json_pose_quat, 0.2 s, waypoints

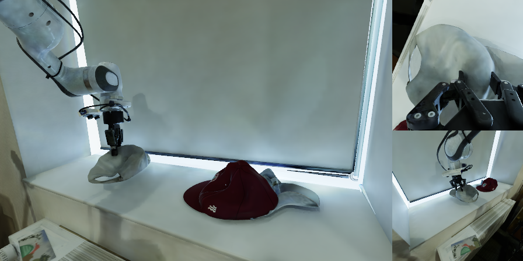R 672 80 110, -17 -7 -98, 91 37 -19, 46. Camera 57 -441 339, 94 28 -21, 28 -96 -5
{"arm": {"position": [0.672, 0.080, 0.110], "rotation": [0.052, -0.558, -0.825, 0.077], "gripper": 0.046}}

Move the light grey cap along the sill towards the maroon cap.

{"arm": {"position": [0.677, 0.047, 0.119], "rotation": [0.057, -0.603, -0.792, 0.078], "gripper": 0.007}}
